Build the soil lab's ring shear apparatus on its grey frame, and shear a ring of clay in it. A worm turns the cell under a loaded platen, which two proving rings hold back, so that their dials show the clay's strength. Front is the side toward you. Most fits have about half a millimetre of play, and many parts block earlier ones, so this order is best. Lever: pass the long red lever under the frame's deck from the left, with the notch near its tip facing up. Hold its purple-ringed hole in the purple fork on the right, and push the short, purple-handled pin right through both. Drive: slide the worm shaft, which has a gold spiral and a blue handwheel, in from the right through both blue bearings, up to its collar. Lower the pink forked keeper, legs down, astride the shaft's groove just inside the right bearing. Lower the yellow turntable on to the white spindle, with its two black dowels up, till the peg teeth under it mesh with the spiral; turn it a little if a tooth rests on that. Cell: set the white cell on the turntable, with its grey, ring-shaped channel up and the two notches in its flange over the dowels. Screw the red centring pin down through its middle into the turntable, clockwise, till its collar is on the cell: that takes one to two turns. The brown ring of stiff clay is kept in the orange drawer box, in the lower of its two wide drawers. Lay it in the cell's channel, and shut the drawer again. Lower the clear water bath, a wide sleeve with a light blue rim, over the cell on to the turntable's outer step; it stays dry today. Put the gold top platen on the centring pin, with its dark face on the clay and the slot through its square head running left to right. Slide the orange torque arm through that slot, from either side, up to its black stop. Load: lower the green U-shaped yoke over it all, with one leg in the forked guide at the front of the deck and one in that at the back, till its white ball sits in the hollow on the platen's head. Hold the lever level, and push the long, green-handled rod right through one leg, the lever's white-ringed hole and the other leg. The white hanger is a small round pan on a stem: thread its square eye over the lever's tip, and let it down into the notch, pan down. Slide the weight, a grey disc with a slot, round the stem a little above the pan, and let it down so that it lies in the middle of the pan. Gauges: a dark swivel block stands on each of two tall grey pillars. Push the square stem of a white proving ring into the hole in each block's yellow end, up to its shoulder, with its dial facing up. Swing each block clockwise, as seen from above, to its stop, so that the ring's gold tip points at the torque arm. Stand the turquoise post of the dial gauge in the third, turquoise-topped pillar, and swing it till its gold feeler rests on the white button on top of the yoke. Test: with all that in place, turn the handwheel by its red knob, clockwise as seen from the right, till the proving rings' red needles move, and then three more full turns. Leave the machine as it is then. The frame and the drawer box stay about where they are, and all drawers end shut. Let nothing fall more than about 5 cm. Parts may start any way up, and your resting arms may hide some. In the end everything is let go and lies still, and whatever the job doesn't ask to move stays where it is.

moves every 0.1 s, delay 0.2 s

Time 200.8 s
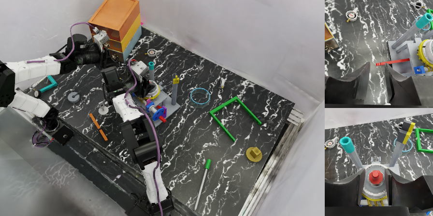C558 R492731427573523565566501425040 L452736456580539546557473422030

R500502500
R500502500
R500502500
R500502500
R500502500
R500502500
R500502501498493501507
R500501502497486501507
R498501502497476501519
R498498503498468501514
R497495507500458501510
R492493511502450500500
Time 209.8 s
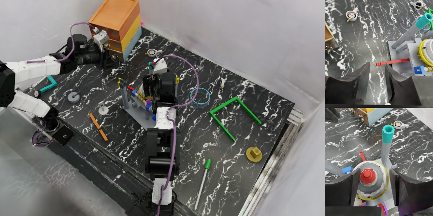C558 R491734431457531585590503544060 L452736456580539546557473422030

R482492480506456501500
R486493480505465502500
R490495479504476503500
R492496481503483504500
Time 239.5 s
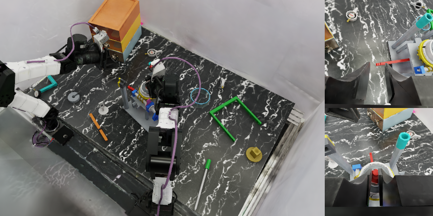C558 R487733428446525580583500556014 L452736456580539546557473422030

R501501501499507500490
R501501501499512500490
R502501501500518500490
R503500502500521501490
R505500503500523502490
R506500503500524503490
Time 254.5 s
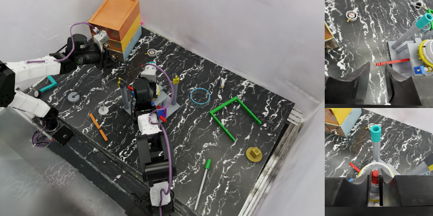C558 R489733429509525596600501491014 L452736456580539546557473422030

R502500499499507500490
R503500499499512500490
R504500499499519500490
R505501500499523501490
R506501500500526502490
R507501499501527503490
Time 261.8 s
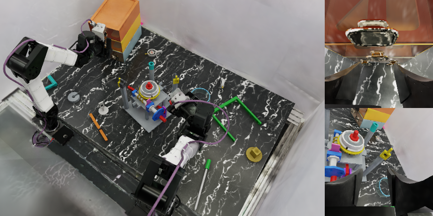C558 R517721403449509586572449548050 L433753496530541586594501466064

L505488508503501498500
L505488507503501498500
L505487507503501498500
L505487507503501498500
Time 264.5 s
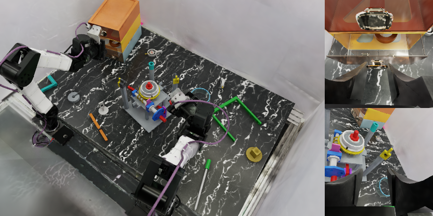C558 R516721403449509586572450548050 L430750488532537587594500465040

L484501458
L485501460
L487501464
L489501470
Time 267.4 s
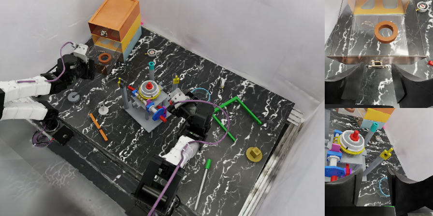C558 R516721403449509586572450548050 L420750462532537587594501466055

L498496493
L496491486498501501500
L496491484497503503500
L496495486495505506500
L496504488491507510500
L495511487488509514500
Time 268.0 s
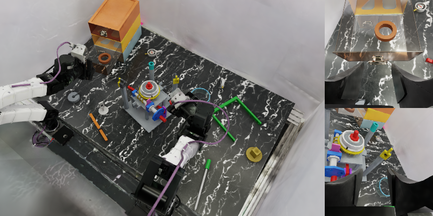C558 R516721403449509586572450548050 L419746459533537587594501465055

L494512485487513517508
L491510485486514520508
L489506484483519524511
L489502483481523527506
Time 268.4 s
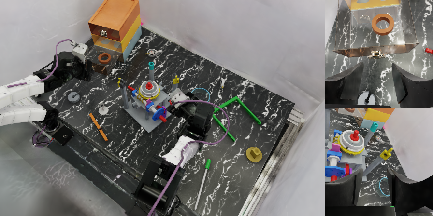C558 R516721403449509586572450548050 L418746456535547581590506458060

L492495485480528527510
L495493485479532527506
L502489489479536524510
L508484493479540520507
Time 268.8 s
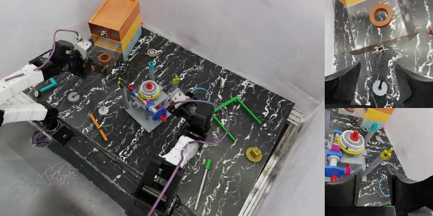C558 R516721403449509586572450548050 L416742455536564568579518442072

L516482501481542514510
L522482506482544508506
L525490512483543503505
L527495515484542500500
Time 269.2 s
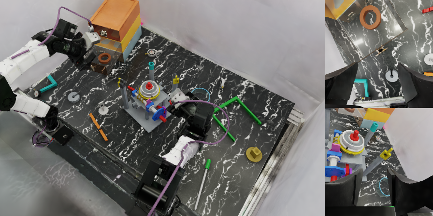C558 R516721403449509586572450548050 L419734459540580545553519418083

L525504519487538497500
L524510522489536495500
L519520522491532494500
L515525524492529494500
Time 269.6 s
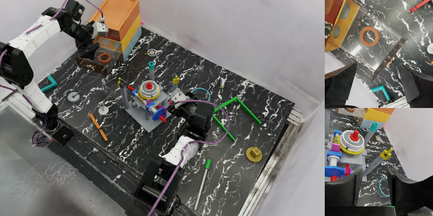C558 R516721403449509586572450548050 L427731470549585520521510403086

L511527518493523495500
L508524512494519496500
L505515501495513496500
L504506495496509496500
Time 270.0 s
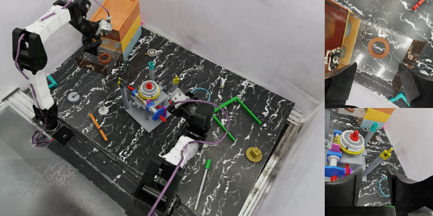C558 R516721403449509586572450548050 L430738480553585504499505400086

L503501492496505496500
L502500492495504497500
L502500492495503497500
L502500492495502497500
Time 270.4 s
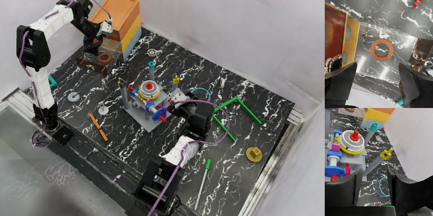C558 R516721403449509586572450548050 L431741482554584500491506401086

L501503492495501498500
L501504494496501499500
L500504496497500499500
L500503498
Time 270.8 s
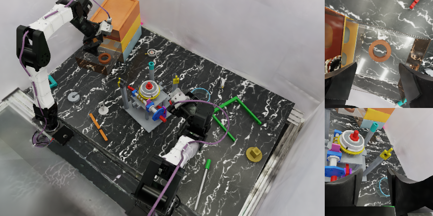C558 R516721403449509586572450548050 L431740481556583497489504401086

hold
hold
hold
L499502499
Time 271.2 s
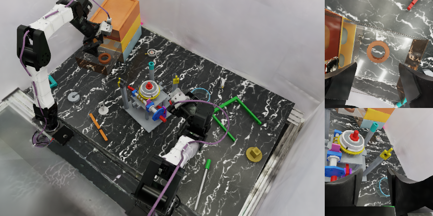C558 R516721403449509586572450548050 L431740480557582495489502401086

hold
hold
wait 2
L500498501
L500498501
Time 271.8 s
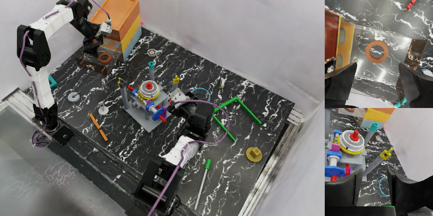C558 R516721403449509586572450548050 L431741479556583494489501401086

L502504502501505503500
L504510502502509506500
L504514502502512508505
L503516502502514509505
L505517499502514509500
L506520501503514509500
L508526502502512507500
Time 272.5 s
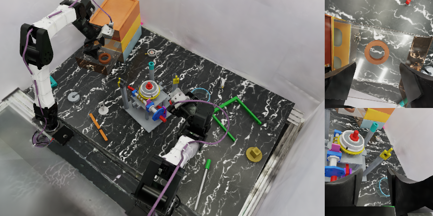C558 R516721403449509586572450548050 L431745480552585490482500402089

L510533502501510505500
L509531505502507503500
L506527508504504502500
L505517509505503502500
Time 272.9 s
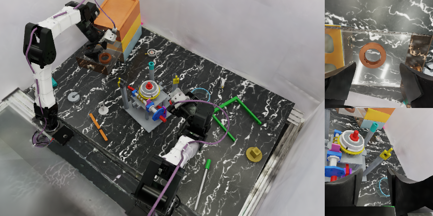C558 R516721403449509586572450548050 L432750478547587485474497404089

L505510509505502501500
L505506509505502502500
L504505509504502501500
L504505508504502501500
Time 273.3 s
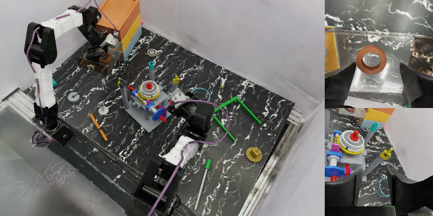C558 R516721403449509586572450548050 L433754478546587484472497404089

L504505508504502501500
L504505508504502501460
L504504508504502501460
L502503504502501501460
L499501498500501501460
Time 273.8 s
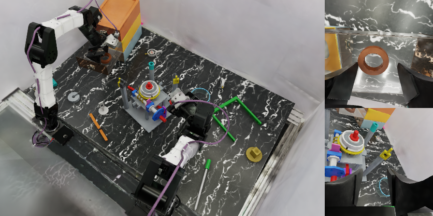C558 R516721403449509586572450548050 L433755479546588486472500404071

L498501496499501501460
L498501496498500501460
L498492496
L498484496
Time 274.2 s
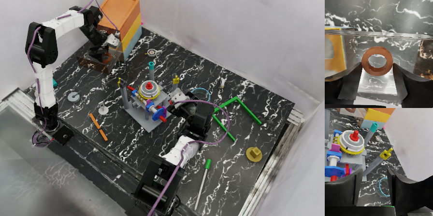C558 R516721403449509586572450548050 L434755481546588488471502404061

L498478496
L498472495
L498476493
L497483491497500500490
L497490490496500500490
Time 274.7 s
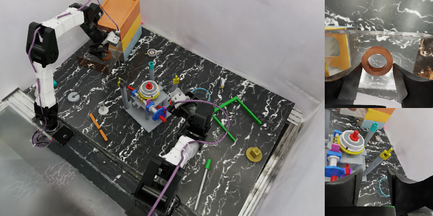C558 R516721403449509586572449548050 L434751482545589489471503405061

L497491491497499500490
L498491493
L498491494
L499491495
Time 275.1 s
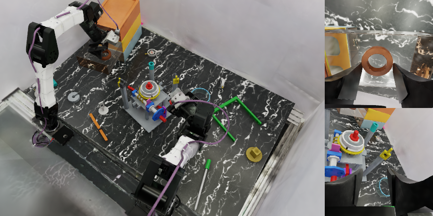C558 R516721403449509586572449548050 L434750481544589488470502405061

L499492496
L500492497
L501494498
L501494499
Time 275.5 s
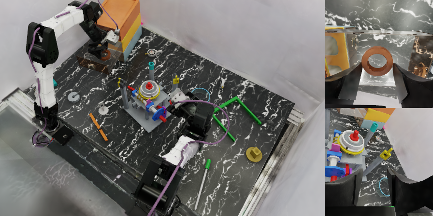C558 R516721403449509586572449548050 L434749480544589487470500405061

L501494500
L501494500
L501494501
L501496501
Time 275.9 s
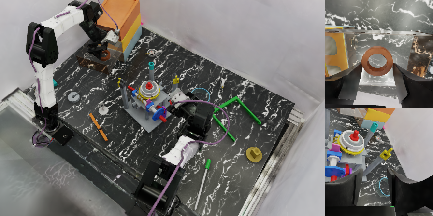C558 R516721403449509586572449548050 L433749480544589486470500405061

hold
hold
hold
hold
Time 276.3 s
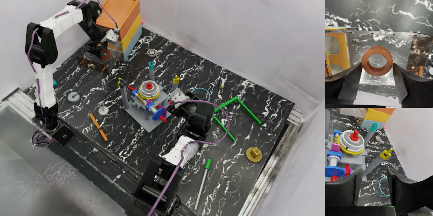C558 R516721403449509586572449548050 L434748480545588487471501404061

L498489499502499502490
L497477497505497503490
L496458492509494505490
L494443487512491507490
L497441480512489508490
L498448477511488508490
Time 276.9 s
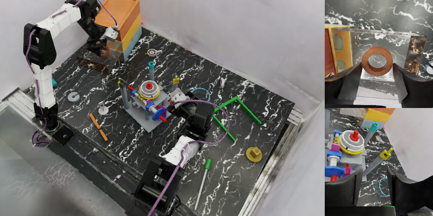C558 R517721403449509586572449548050 L434741479545589492474505404061

L502467475506487508490
L505481476502487509490
L515492474500488508490
L524497471499489508490
